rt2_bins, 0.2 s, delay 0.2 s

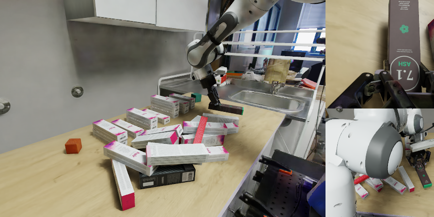R 478 -263 63, -47 -15 -87, -33 95 1, 43. Camera 135 569 365, 62 -70 -35, -75 -66 2

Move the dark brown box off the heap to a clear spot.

0 128 128 128 128 127 128 242
